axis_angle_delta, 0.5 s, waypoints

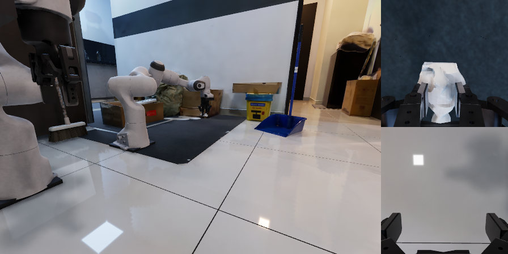R 330 -242 315, 0 0 -100, -100 0 0, 85. L 92 981 93, 0 0 -100, -53 -85 0, 24. Camera 740 -413 347, -48 84 -24, 87 50 0

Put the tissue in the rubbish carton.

left position: -13.6 -7.6 9.9; rotation: -0.02 -0.11 0.99 2.7; gripper: 0.0
